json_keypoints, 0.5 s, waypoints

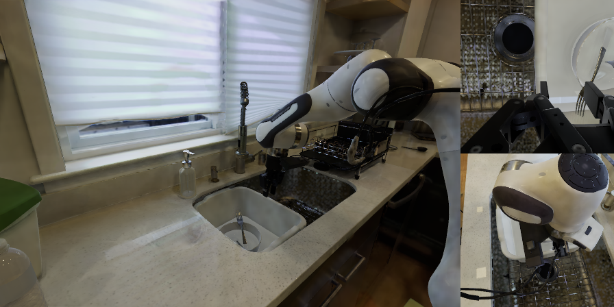R 637 -145 3, 0 12 -99, -13 98 12, 44. Camera 37 447 473, 79 -51 -34, -54 -84 2
{"arm": {"points": [636.6, -159.2, 122.6, 641.0, -176.5, -0.3, 632.5, -113.7, 7.1]}}

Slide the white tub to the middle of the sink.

{"arm": {"points": [641.7, -176.1, 121.6, 645.3, -197.8, -0.6, 634.4, -134.6, 4.8]}}
